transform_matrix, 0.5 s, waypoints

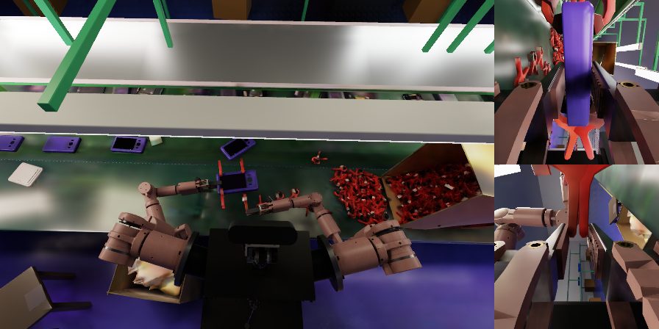R 209 29 168, -24 97 0, 0 0 -100, 18. L 348 183 168, 18 -98 0, 1 0 100, 22. Camera -129 31 1253, 48 1 -88, 3 -100 0
right matrix: 0.970 0.005 -0.243 0.209 0.243 -0.001 0.970 0.029 0.005 -1.000 -0.002 0.168; gripper: 0.018
left matrix: 0.984 0.012 0.175 0.348 0.175 0.005 -0.985 0.183 -0.013 1.000 0.003 0.168; gripper: 0.022

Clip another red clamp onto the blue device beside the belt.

right matrix: 0.978 0.031 -0.207 0.224 0.207 0.007 0.978 0.031 0.032 -0.999 0.000 0.169; gripper: 0.000
left matrix: 0.985 0.011 0.175 0.348 0.175 0.006 -0.985 0.183 -0.012 1.000 0.004 0.168; gripper: 0.000
